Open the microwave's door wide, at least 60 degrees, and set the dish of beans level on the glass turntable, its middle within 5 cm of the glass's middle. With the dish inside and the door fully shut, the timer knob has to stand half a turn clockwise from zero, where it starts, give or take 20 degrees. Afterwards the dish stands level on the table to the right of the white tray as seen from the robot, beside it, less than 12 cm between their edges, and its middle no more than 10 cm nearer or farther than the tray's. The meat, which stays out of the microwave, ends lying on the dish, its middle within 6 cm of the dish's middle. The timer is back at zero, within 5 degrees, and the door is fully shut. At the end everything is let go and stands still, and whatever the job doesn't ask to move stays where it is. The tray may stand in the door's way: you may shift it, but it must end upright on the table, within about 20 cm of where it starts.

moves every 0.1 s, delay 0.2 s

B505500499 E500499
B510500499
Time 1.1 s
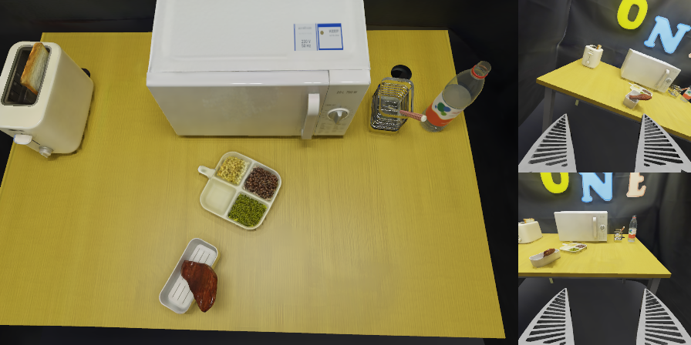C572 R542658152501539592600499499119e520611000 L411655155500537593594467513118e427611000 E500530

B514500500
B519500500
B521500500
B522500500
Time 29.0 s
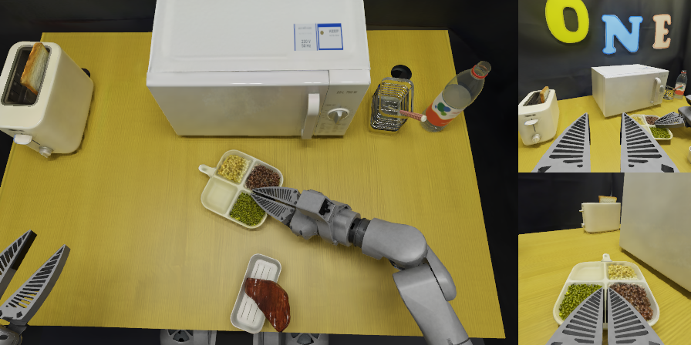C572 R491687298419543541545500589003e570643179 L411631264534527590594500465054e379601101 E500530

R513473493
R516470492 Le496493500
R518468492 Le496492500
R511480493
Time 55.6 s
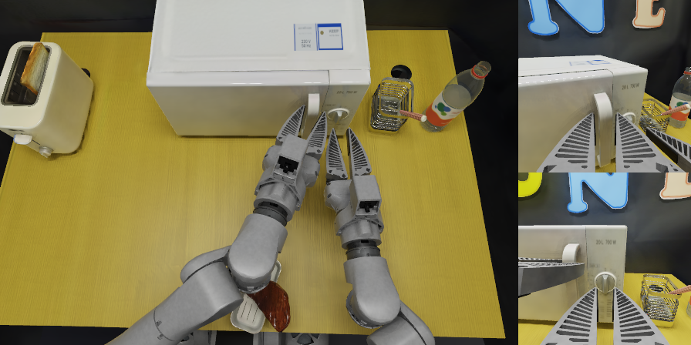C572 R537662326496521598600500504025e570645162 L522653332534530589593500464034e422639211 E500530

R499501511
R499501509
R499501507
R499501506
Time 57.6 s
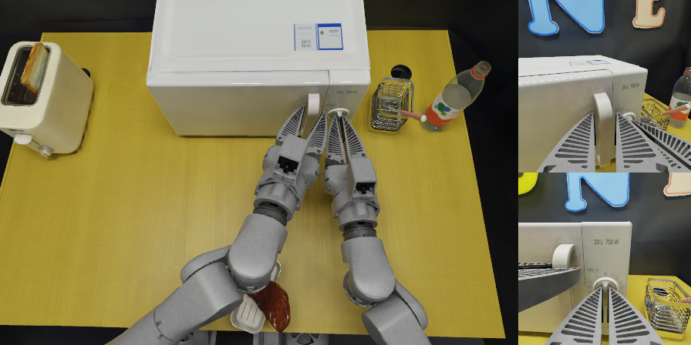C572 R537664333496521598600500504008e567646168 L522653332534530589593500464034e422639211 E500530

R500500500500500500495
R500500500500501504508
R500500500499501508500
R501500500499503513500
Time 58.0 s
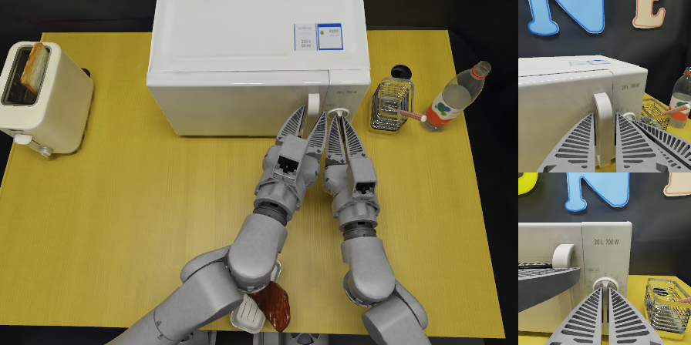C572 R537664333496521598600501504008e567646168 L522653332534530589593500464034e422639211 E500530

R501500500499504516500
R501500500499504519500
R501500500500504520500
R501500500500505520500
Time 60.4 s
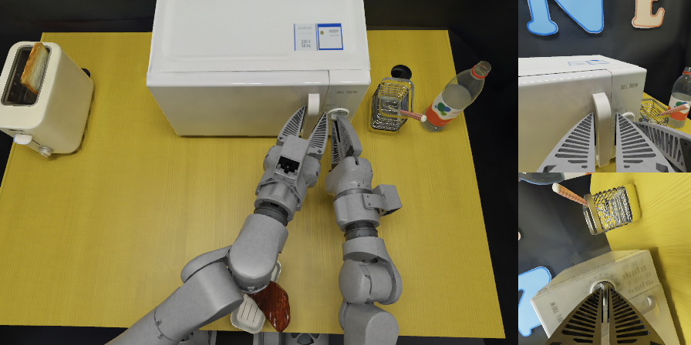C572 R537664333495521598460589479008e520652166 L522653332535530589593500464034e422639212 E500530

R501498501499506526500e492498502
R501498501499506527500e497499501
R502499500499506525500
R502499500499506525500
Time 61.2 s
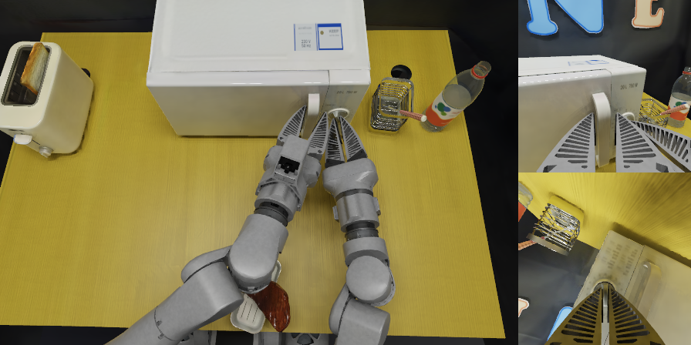C572 R537664333495521598408537487008e509649170 L523653332535530589593500464034e422639212 E500530

R502498501499505521500e496498503
R502498501499504517500e505502500
R503498500499503511500
R503498500500502505500
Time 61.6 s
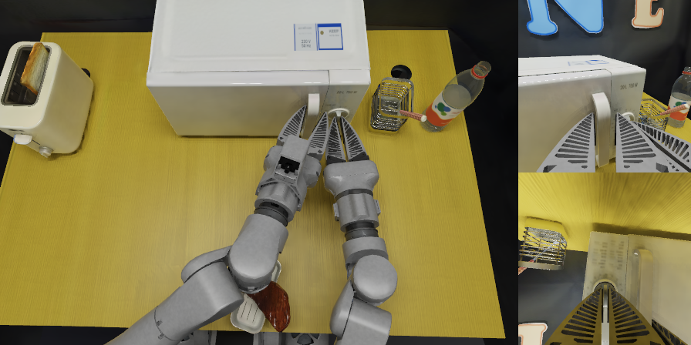C572 R537664333495521598400506493008e506648171 L523653332535530589593500464034e422639212 E500530

R503498500
R502498501
R502498501
R502498500
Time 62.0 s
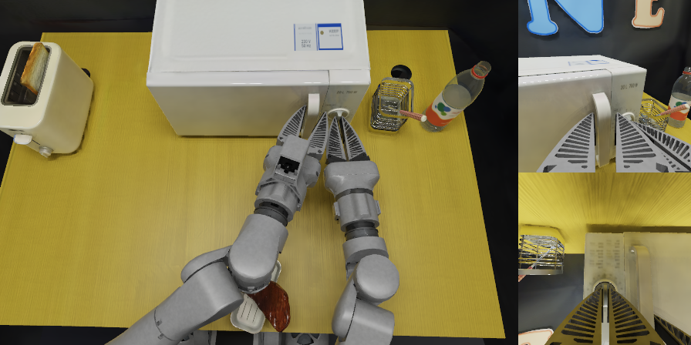C572 R537664333495521598400499495008e507648171 L522653332535530589593500464034e422639212 E500530

R502498500
R502498501
R502498501
R502498500
R502498500
R502498501
R502498501
R502498500
R502498500
R502498500
R502498500
R502498500
R502499500
R502499500501499496500
R502498500501498491500
R502499500501497484500
R501499500501496480500e529511489
R501500500501496478500e535512489
R502501499501495476500
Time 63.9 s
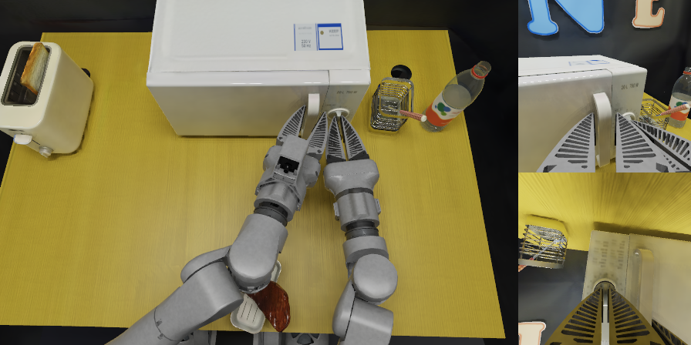C572 R537664333495521598401514492008e511650170 L522653332534530589593500464034e422639211 E500530

R502501499502494475500
R502501499502494474500
R502501499501495474500
R502501499501495474500
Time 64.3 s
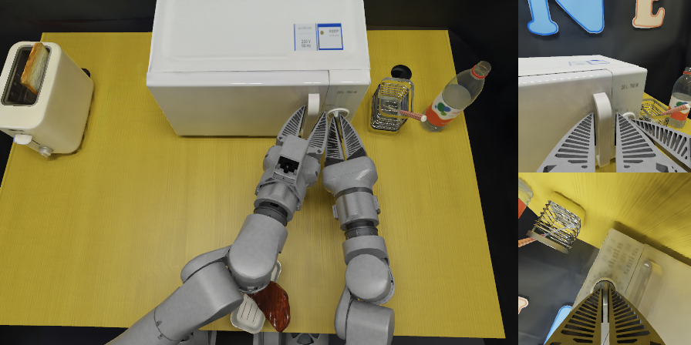C572 R537664334495521598412546485008e523653166 L522653332534530589593500464034e422639211 E500530

R502501499502495474500
R502501499502494473500
R502501500501494473500
R502501500501495473500
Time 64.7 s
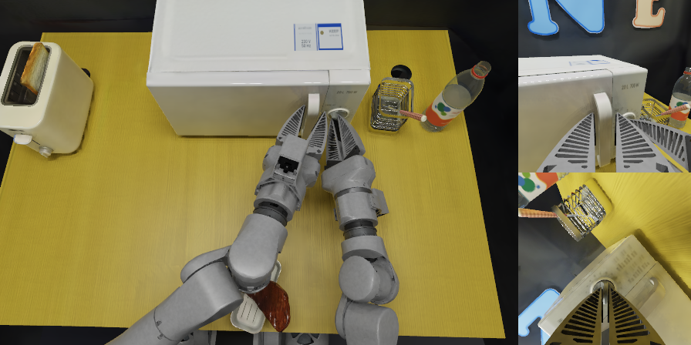C572 R536664334495521598436574481009e533654165 L522653332534530589593500464034e422639211 E500530

R501501500501495474500
R501500500501494474500
R502500500501494474500
R502500500502494473500e519496501
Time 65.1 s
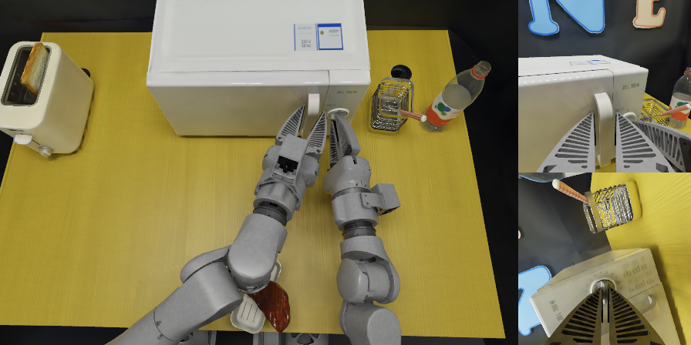C572 R536664333495521598470593478009e543654164 L522653332534530589593500464034e422639211 E500530

R501500500502495473500e518496502
R501500500501495474500
R502500501501495474500
R502499501501494474500
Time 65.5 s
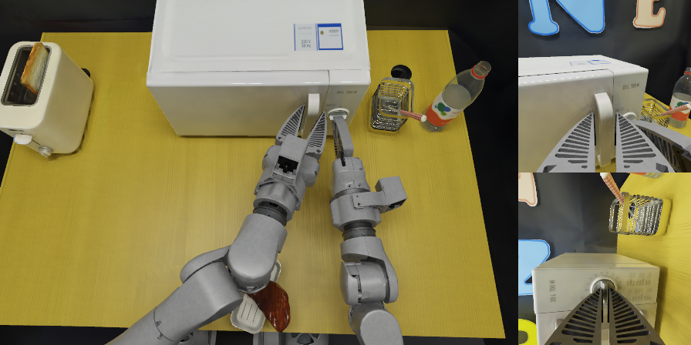C572 R536664333495521598508598479008e552652164 L522653332534530589593500464034e422639211 E500530

R502499501501494474500
R502499501502495473500
R502499501502495474500
R503499501502495475500
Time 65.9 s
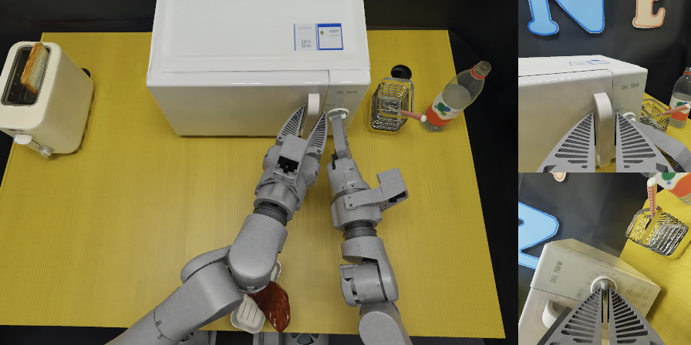C572 R536664333495522598545588483008e561649166 L522653332534530589593500464034e422639211 E500530

R503499501502495475500
R503499501501496476500
R503498501501496477500
R503498501501496477500
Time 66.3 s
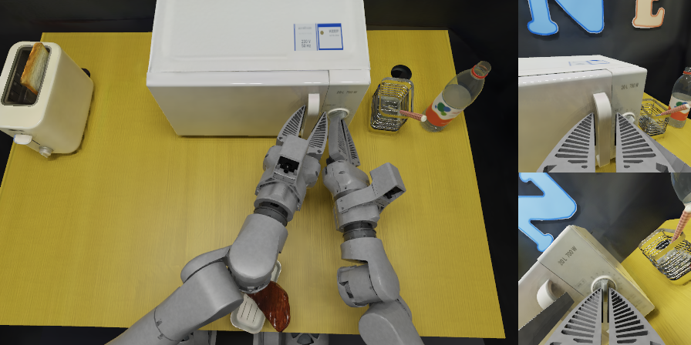C572 R537664333496521598574567489008e568646168 L522653332534530589593500464034e422639211 E500530

R503498501502496478500
R503498501502496479500
R503498501502496479500
R503498501501496479500
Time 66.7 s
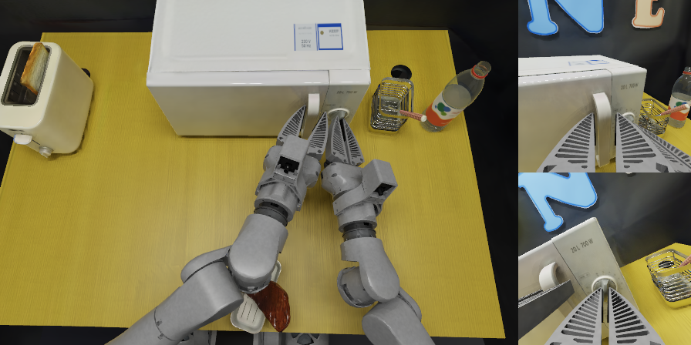C572 R537664333496521598591540495008e574642170 L522653332535530589593500464034e422639211 E500530

R503498501501497481500
R502498501501497483500e506495504
R502498501501498486500
R502498500501498489500
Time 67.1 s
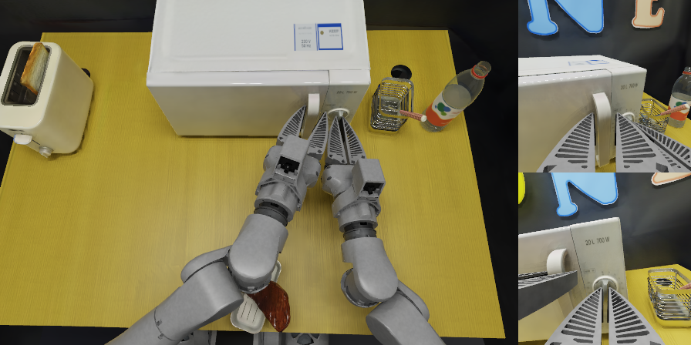C572 R537664333496521598599513501008e578638173 L522653332535530589593500464034e422639212 E500530

R503498500501499494500
R503498500
R502498501
R502498501
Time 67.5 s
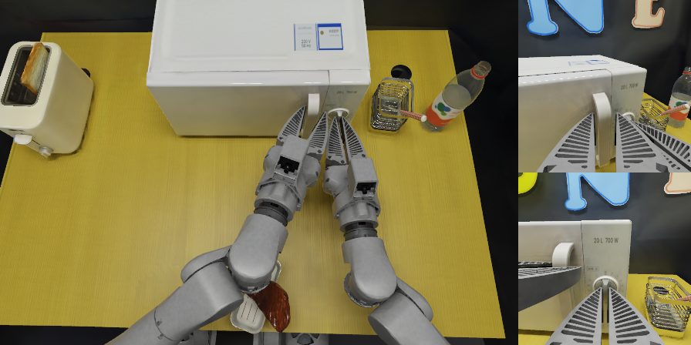C572 R537664333496521598600501504008e580637173 L522653332535530589593500464034e422639211 E500530

R502498500
R502498500
R502498501
R502498501
R502498500
R501499500
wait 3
R501499501500500500518 L500500500500500500466
R501499501500500500518 L500500500500500500466
R500501500500500500511 L501500500500500500478
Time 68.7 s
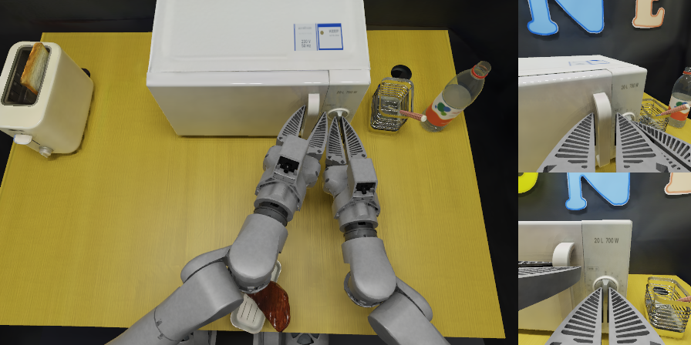C572 R537664333496521598600500504011e580637174 L522653332534530589593500464028e422639211 E500530

R499502499 L501500500500500500478
R499502499 L501500500500500500478
R499502499 L500500500
R499502499
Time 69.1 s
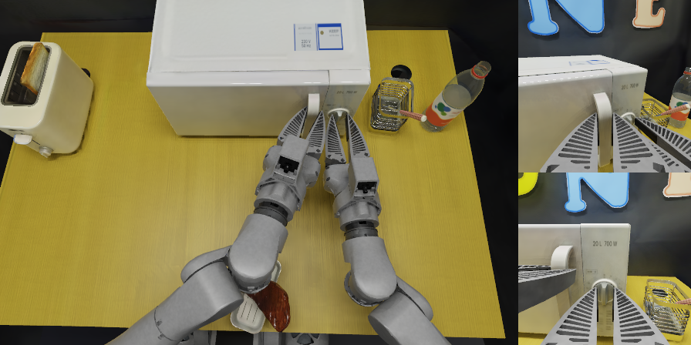C572 R537663334496520598600500504025e580637173 L522653332534531589593500464023e422639211 E500530

R499500491
R500499483
R502497479 L500500494500502500490
R502498478 L499500489500504500490
R501498478 L496501478500508501490
R501498478 L495501469500511501490
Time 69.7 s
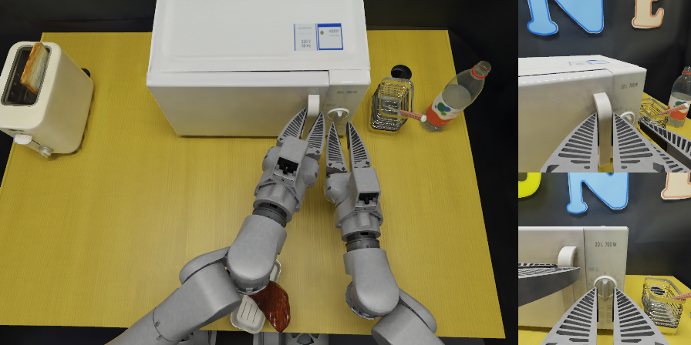C572 R537662328496520598600500504025e583635170 L522653331536530588593500463023e420639211 E500530

R501499486 L491501464500513500490
R500501495 L489501464500514500490
L488501465500513500490
L486501465500513501490
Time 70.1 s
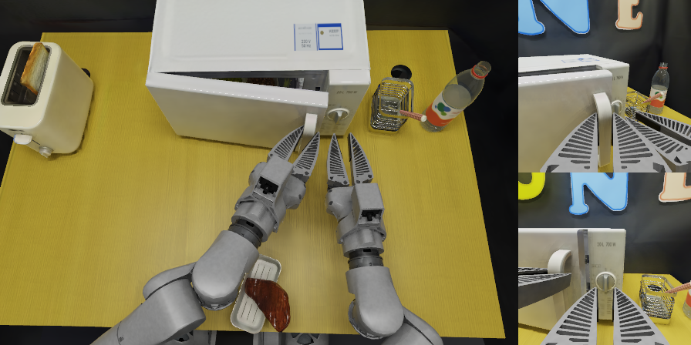C572 R537661321496520598600500504025e586632165 L519653319549531582586500449023e407641206 E500530

L484501465500513501490
L483501465500513501490e459490478
L488501478500508500490e476494484
L487502479501508500490
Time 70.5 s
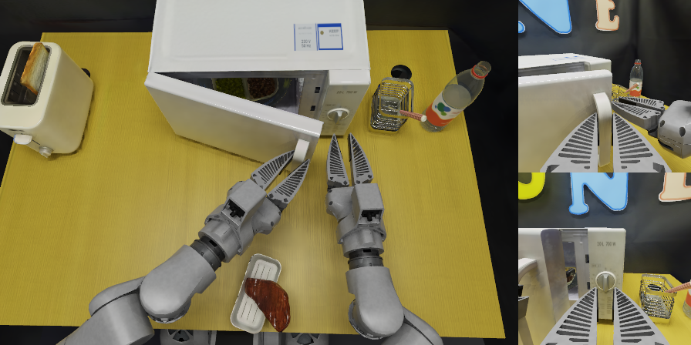C572 R537661321496521598600500504025e586632165 L514653305563531571575499434023e390638200 E500530

L483501473501511500490
L479501468500513501490
L486502480500508501490
L485502481500508500490
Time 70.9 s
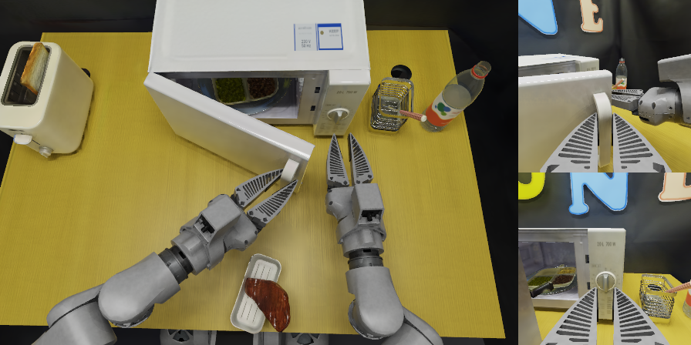C572 R537661321496521598600500504025e586632165 L508653295573530562565500424023e377633193 E500530

L479501476500511500490
L474502472500513501490
L483502482500508501490
L482502483500508500490e486484488
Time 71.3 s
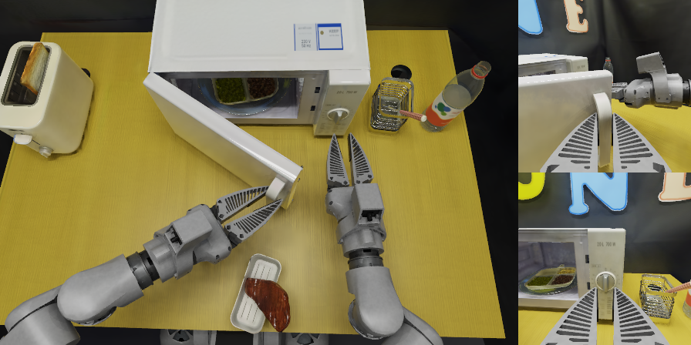C572 R537661321496521598600500504025e586632165 L501653286581531550553500415023e367625188 E500530

L476501478500511500490e484479486
L472502475500513500490
L482502485500508500490
R485503500498499500500 L481502487500507500490
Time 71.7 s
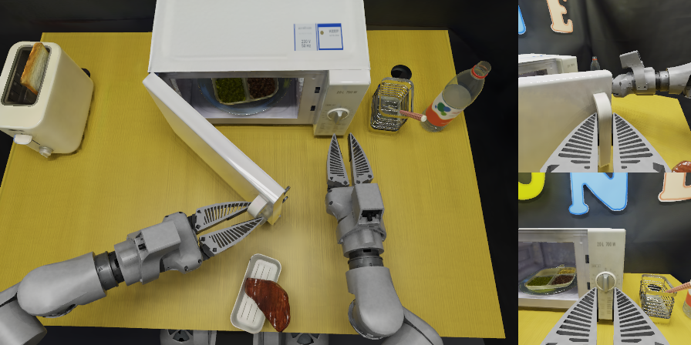C572 R537661321496521598600500504025e586633166 L492653278587530538540500408023e360616183 E500530

R470505501495497500500 L475501483500510500490
R461505502495496499500 L470501481500512501490
R474500503497497499500 L479501487499509501490
R473500504497497500500 L479502489499508500490
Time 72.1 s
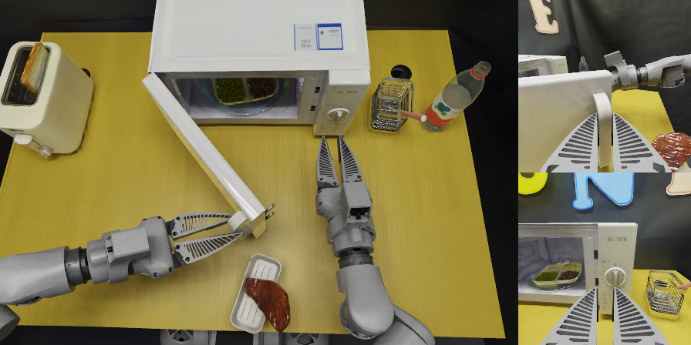C572 R530663321494525597600500506025e584634168 L483653272592530526528500404022e356609181 E500530

R467503503496496499500 L473501487500510500490
R461504503495496499500 L469501486500512500490
R474500503497497500500 L479501491500508501490e500499504
R472499503497497500500 L482501494500507501490
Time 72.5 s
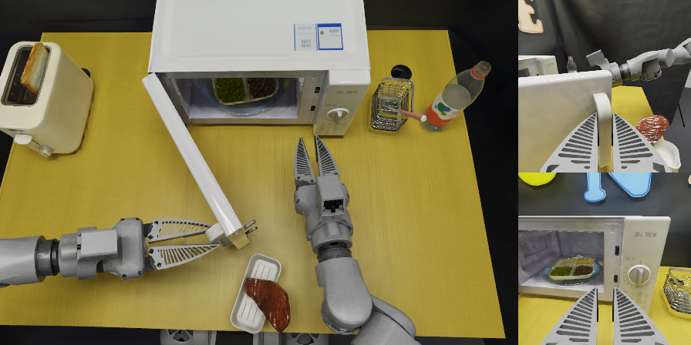C572 R519666322490531595599500511025e580637173 L473653267594530514514500401023e354605182 E500530

R466504502496496499500e478512515 L480501493500508500490
R461504503495495499500e474513518 L478501493500508500490
R473502503497497500500 L486501495500506501490
R474502510497498500500 L488501496500505501490e499491510
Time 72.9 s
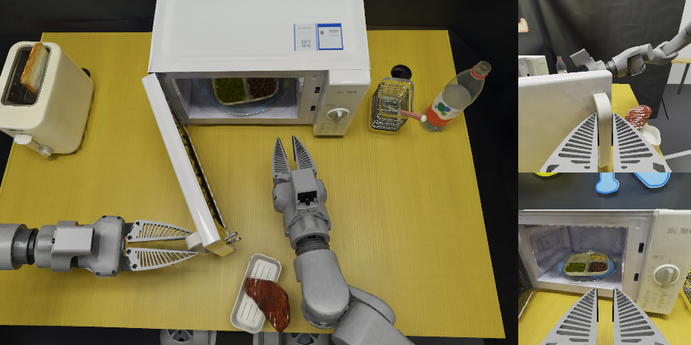C572 R507667322486536592599500515025e573641179 L464653264595530503503500400022e355605184 E500530

R471506516496497499500 L486501496500505500490e499490512
R471502517497497499500 L485501496501505501490
R479500524 L492501498501503501490
R484502532 L497501499
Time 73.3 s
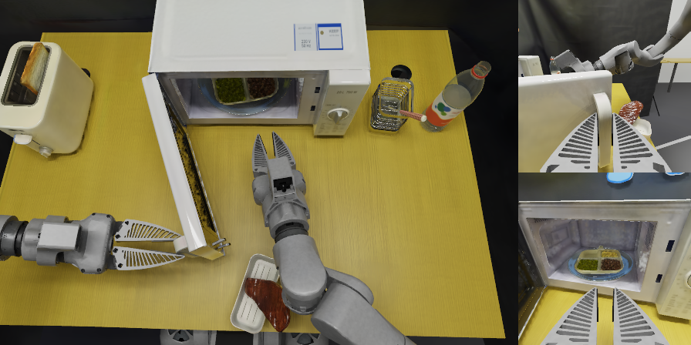C572 R496669326483541589598500519025e565643187 L459653263595530497497500400022e355603187 E500530

R486502536 Le499491505
R487501537 Le498489505
R488499538 L498501499
R489499538 L498501499
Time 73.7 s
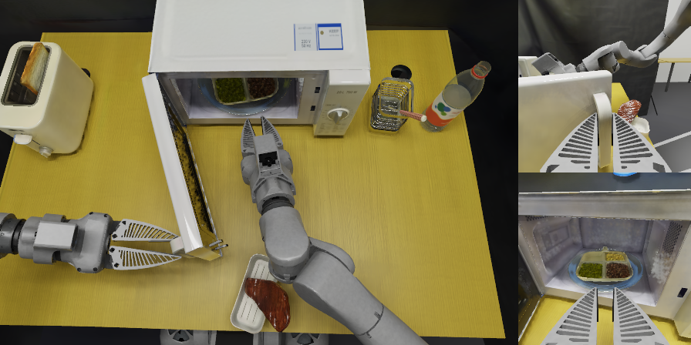C572 R491672338482543589598500520025e557643196 L458653263595529495495500400022e355601189 E500530

R491498526
R492498523
R492500524
R493499523 Le499493504
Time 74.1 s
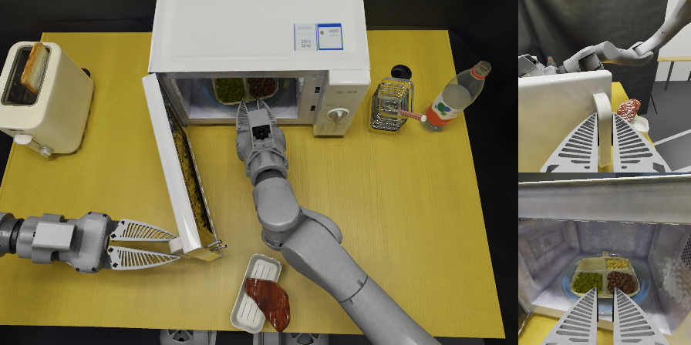C572 R488672350482542589598500519025e550640205 L458653263595530495495500400022e354600189 E500530

R493498519 Le499492504
R494498515
R495498511
R495498509
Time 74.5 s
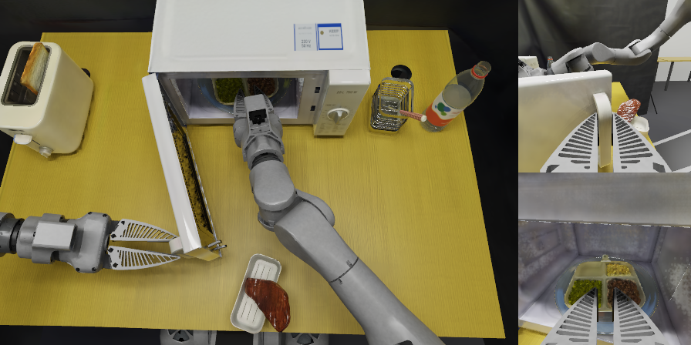C572 R486673358482542589598500519025e545638210 L458653263595530495495500400022e354598190 E500530

R495499508
R496499507
R496499506
R496499506
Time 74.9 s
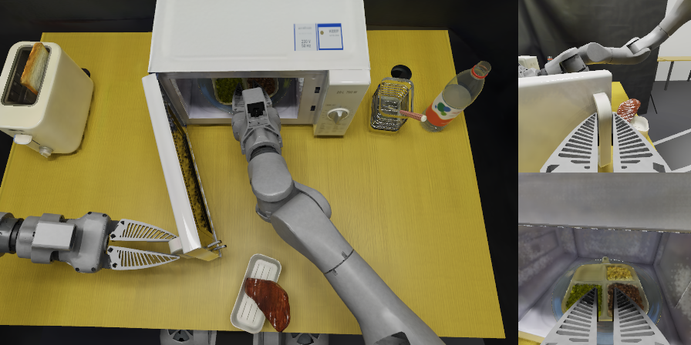C572 R486673362482542589598500519025e543637212 L458653263595530495495500400022e354598190 E500530

R496499506
R496499505 Le499494503
R496499503 Le499494503
R497499501
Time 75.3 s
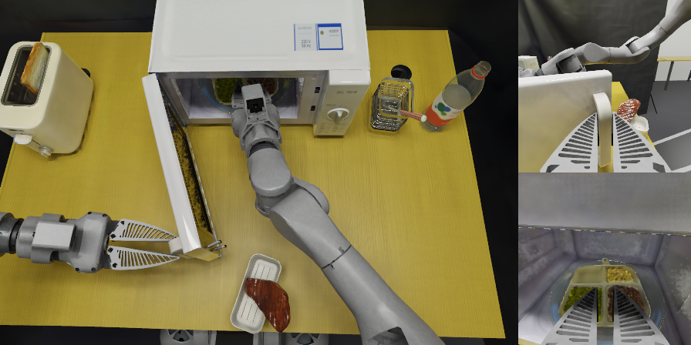C572 R485673364482542589598500519025e541636214 L458653263595530495495500400022e354598190 E500530

R498499500
R498499500
R497499500
R498499500
hold
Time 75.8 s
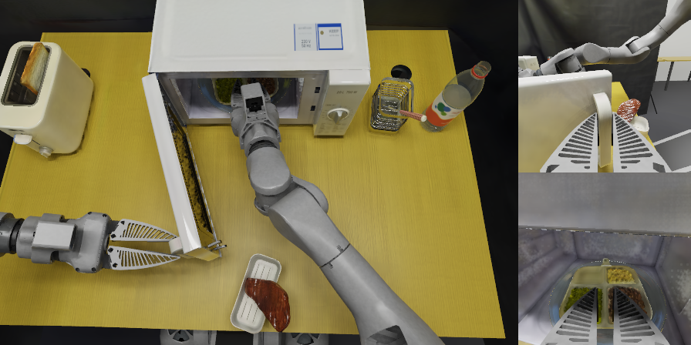C572 R485673364482542589598500519025e541635214 L458653263595530495495500400022e354597191 E500530

R499505503
R499509506
R500510506
R500507505
R500505503
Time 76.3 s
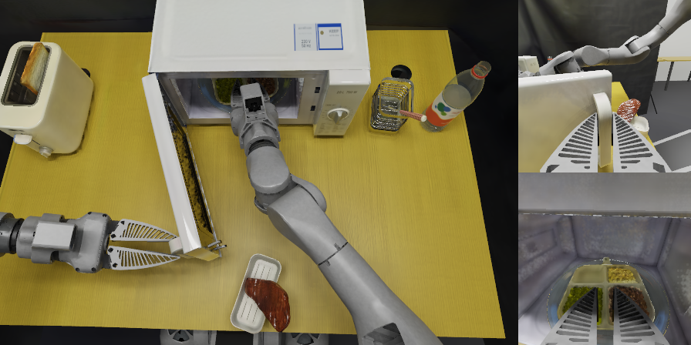C572 R484676365482542589598500520025e540635215 L458653263595530495495500400022e354597191 E500530

R500505502
R500505501
R500506500
R499505500
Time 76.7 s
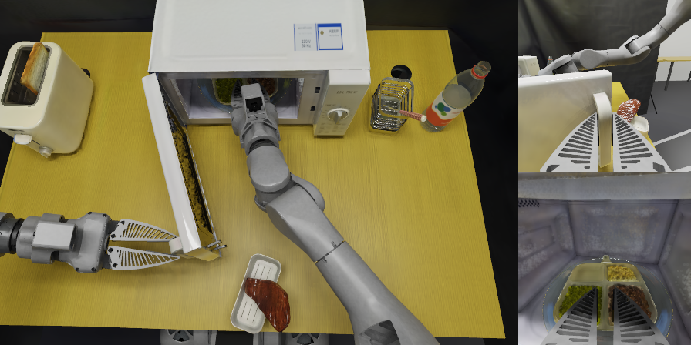C572 R484678367482542589598500520025e538635215 L458653263595530495495500400022e354597191 E500530

R499505500
R500506499
R500506499499500500474
R500505498499500500474
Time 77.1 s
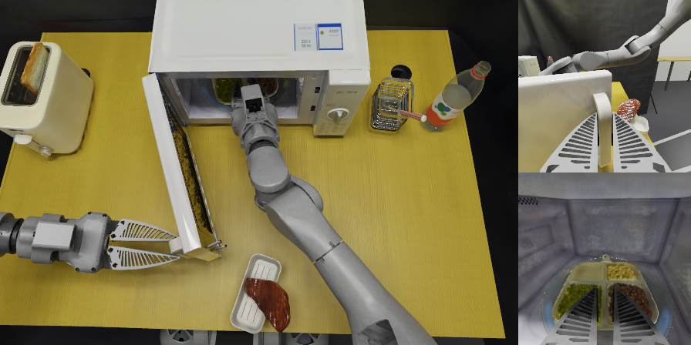C572 R484679367482541589598500520025e538635215 L458653263595530495495500400022e354597191 E500530

R500505498499500500492
R501505498
R501505498
R501505498
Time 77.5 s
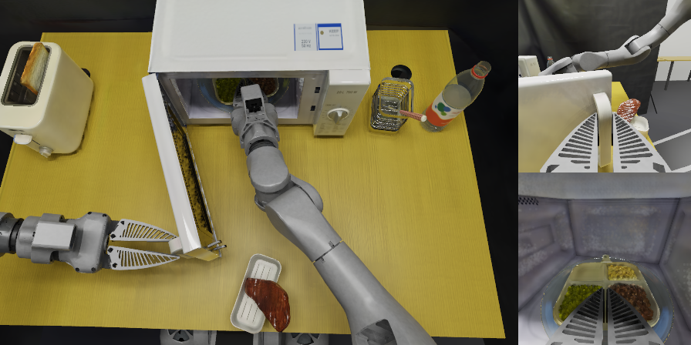C572 R484679367482541589598500520003e538635215 L458653263595530495495500400022e354597191 E500530

R501504498
R501504498
R501505498
R501504498
R500504498
R500504499
R500504499
R501503499
R501503499
R500504499
R500504499
R500503499
R501503499
R501495498
R500487498
R503484490
R506481483
R508487474
R510492468
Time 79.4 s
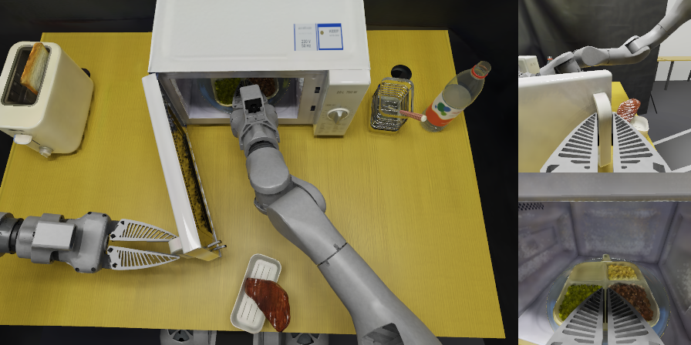C572 R484676364482543589598500520003e541636213 L458653263595530495495500400022e354597191 E500530

R510496467
R510497467
R510496466
R510495465
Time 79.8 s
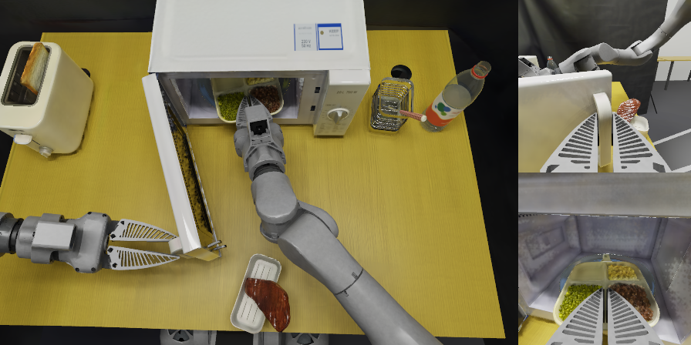C572 R487674351482543589598500520003e549640205 L458653263595530495495500400022e354597191 E500530

R507496479
R507496479
R510492473
R511493466
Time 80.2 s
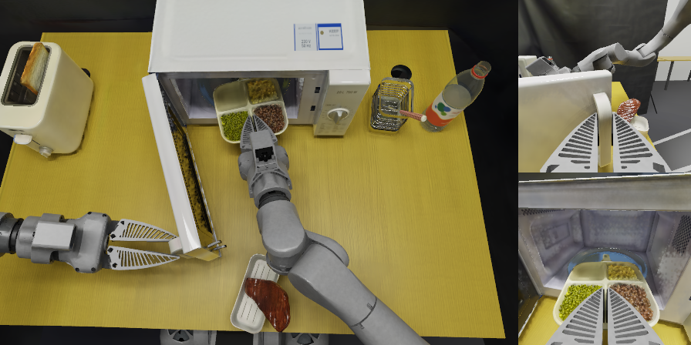C572 R490674338481543588598500521003e557643196 L458653263595530495495500400022e354597191 E500530

R508495479
R508492480e507504483
R511485475e509503478 Le500495503
R511485468 Le500495503
